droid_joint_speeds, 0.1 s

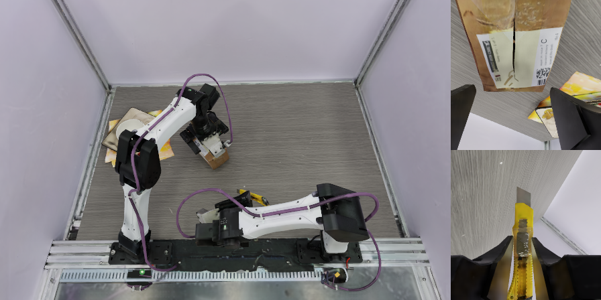R joints 89 100 70 -64 50 -14, 139 -41 141, 77 -4 -64, 62 28 73, 24. L joints -29 120 107 -72 4 112, 394 109 115, 3 -11 -99, -62 78 -11, 87. Camera -171 -2 956, 51 3 -86, 0 -100 -3

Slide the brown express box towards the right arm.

[0.21, -0.13, -0.12, -0.22, 0.00, -0.42, 1.00, 0.00, 0.04, -0.07, 0.11, 0.00, 0.00, 0.00]
